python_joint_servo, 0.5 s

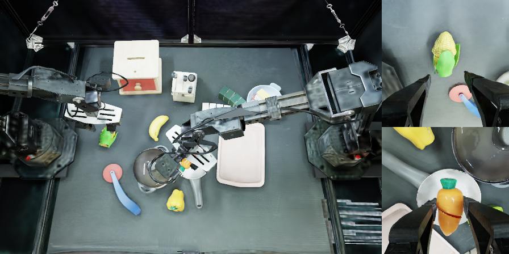R joints 4 23 -3 8 62 -44, -60 10 82, -12 12 -99, 69 72 0, 32. L joints 11 -22 51 1 59 -74, 39 270 86, 1 0 -100, -11 -99 0, 47. Camera -303 7 900, 40 -1 -92, 0 -100 1
right.servo_j([0.067, 0.400, -0.056, 0.132, 1.078, -0.768])
right.gripper.move(0.032)
left.servo_j([0.189, -0.378, 0.894, 0.017, 1.032, -1.284])
left.gripper.move(0.047)

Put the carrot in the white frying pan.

right.servo_j([0.056, 0.445, 0.009, 0.143, 0.989, -0.780])
right.gripper.move(0.021)
left.gripper.move(0.046)
